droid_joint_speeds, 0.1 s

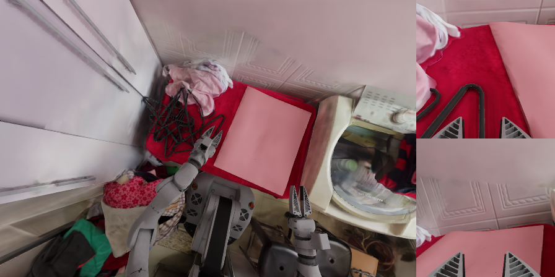R joints -96 4 20 -151 20 -50 22, 528 -219 167, 95 27 -14, 23 -94 -25, 39. L joints 53 31 8 -114 -50 65 17, 692 195 58, 80 -21 -56, -24 -97 1, 35. Camera 532 185 876, 13 5 -99, 30 -95 -1

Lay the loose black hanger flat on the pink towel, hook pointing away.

[0.00, 0.00, 0.00, 0.00, 0.00, 0.00, 0.00, 0.67, -0.11, 0.21, 0.31, 0.22, -0.28, -0.35, 0.15, 0.71]
